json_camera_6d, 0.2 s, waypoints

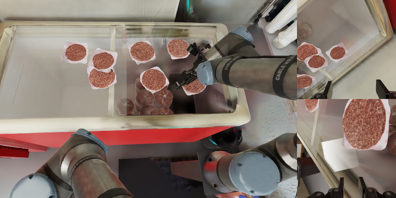R 120 -54 753, -70 56 45, 53 -3 85, 26. L -372 -170 358, -12 -14 98, -79 -58 -18, 70. Camera 722, 7 -35 -93
{"right": {"position": [0.120, -0.054, 0.753], "rotation": [-0.488, -0.828, 0.275, 0.527, -0.028, 0.849], "gripper": 0.026}, "left": {"position": [-0.372, -0.170, 0.358], "rotation": [-0.595, 0.803, 0.041, -0.794, -0.579, -0.184], "gripper": 0.070}}

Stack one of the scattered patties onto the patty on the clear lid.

{"right": {"position": [0.113, -0.038, 0.762], "rotation": [-0.489, -0.828, 0.273, 0.472, 0.012, 0.881], "gripper": 0.026}, "left": {"position": [-0.372, -0.169, 0.358], "rotation": [-0.594, 0.803, 0.041, -0.795, -0.578, -0.184], "gripper": 0.070}}
